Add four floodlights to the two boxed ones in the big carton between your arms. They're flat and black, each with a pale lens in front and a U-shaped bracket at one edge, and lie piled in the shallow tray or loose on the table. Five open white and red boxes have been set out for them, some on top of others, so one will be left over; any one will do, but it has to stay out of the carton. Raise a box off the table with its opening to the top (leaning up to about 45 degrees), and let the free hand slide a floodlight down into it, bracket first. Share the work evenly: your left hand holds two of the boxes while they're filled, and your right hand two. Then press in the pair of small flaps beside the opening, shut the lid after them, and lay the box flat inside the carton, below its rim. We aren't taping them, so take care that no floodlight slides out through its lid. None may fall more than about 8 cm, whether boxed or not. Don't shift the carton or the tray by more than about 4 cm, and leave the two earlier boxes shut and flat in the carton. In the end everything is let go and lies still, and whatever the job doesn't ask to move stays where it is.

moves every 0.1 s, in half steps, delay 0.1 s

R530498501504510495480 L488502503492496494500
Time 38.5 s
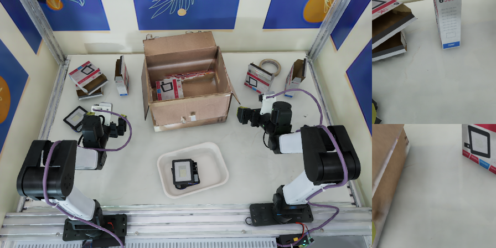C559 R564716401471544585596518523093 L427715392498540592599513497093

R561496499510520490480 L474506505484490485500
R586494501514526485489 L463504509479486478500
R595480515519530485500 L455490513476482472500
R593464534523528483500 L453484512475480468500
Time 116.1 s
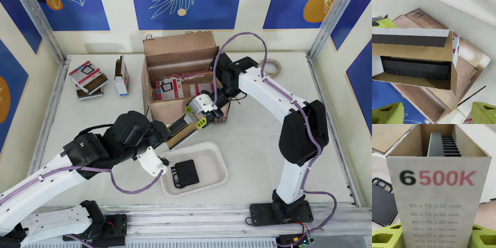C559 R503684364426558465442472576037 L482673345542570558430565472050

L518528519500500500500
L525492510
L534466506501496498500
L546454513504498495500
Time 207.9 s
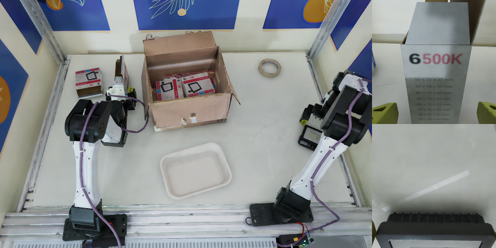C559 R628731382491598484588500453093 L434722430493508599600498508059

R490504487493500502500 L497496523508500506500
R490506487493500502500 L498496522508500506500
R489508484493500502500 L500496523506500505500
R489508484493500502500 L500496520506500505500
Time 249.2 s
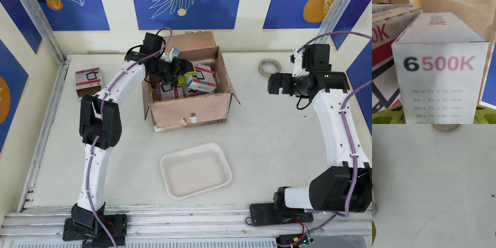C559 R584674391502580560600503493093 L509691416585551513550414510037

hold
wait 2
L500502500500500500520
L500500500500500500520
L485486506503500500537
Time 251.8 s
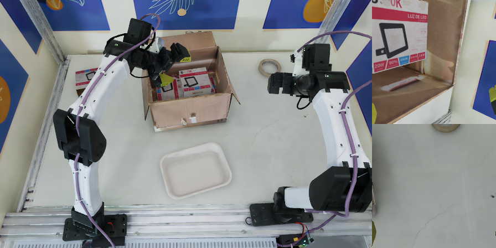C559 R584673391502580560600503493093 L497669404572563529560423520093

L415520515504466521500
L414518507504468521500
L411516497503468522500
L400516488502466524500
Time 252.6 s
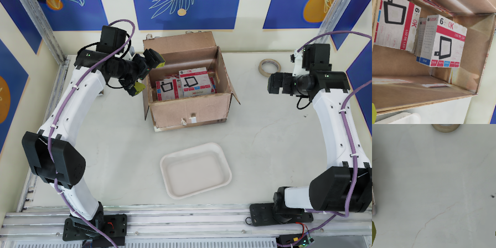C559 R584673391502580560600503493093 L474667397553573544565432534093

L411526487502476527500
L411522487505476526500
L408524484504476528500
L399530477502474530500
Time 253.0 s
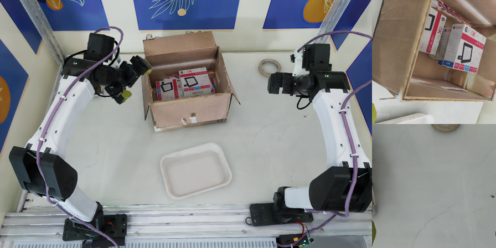C559 R584673391502580560600503493093 L464669391543577548567437541093

L411526484502476527500
L411526484502476530500
L408528484504476531500
L405532482503476532500
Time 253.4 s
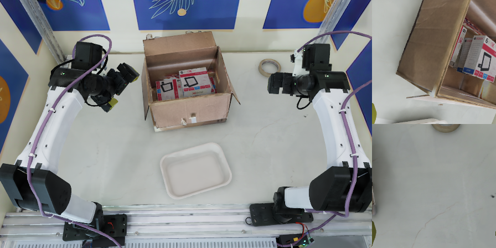C559 R584673391502580560600503493093 L453670385532580552567443547093

L409528483502478530500
L432522496503484525500
L438520502504484524500
L441520507504484524500
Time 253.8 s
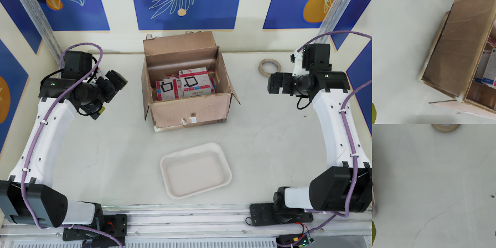C559 R584673391502580560600503493093 L444671380521581554568448552093

L440518509507484523500
L442512513508486522500
L448510515510486520500
L451508520510488520500
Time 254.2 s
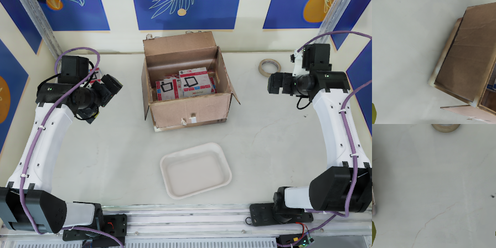C559 R584673391502580560600503493093 L439673378515582555568451555093

L453508522511488519500
L452504523511488519500
L454504523512488517500
L462502526512490517500
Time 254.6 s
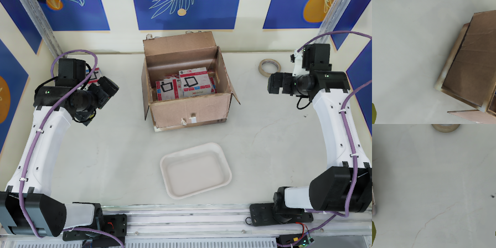C559 R584673391502580560600503493093 L436673377511582556568453556093

L468502525511492516500
L471502528509492515500
L471502528510492513500
L472502529510492513500
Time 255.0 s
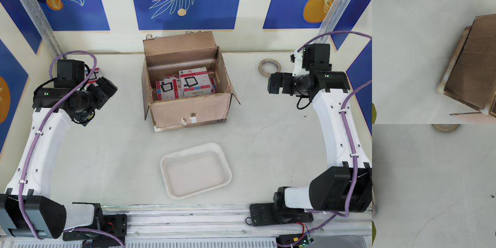C559 R584673391502580560600503493093 L435673376509582557569454556093

L476502524509492512500
L482500519507494508500
L489500514505496504500
L495504509
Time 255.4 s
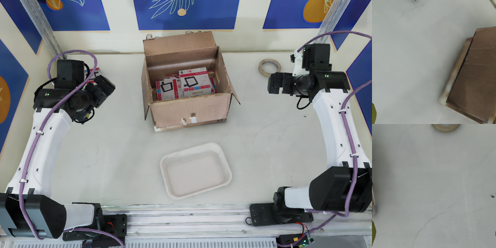C559 R584673391502580560600503493093 L432673379503580560569455556093

L499506504
L502506501
L503506500
L503506500
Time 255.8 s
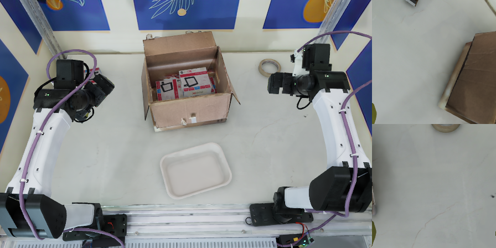C559 R584673391502580560600503493093 L431673380502579561569455556093

L503506500
L503506500
L501504498
hold
hold
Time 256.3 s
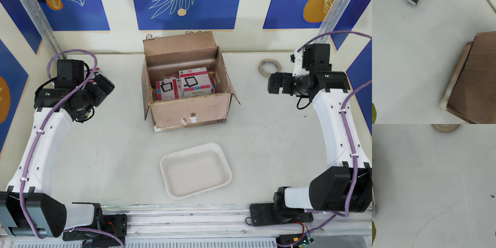C559 R584673391502580560600503493093 L431674380502579561569455556093

hold
hold
hold
hold
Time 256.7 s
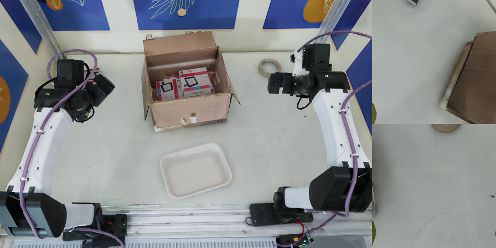C559 R584673391502580560600503493093 L431674380502579561569455556093

hold
hold
hold
hold
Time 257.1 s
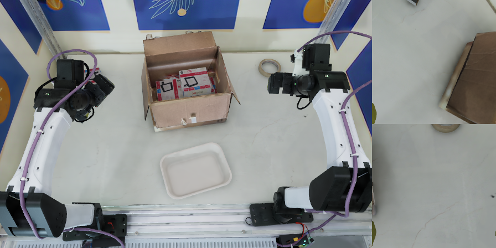C559 R584673391502580560600503493093 L431674380502579561569455556093

hold
hold
hold
hold
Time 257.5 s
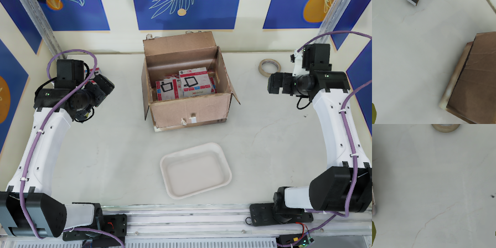C559 R584673391502580560600503493093 L431674380502579561569455556093

done
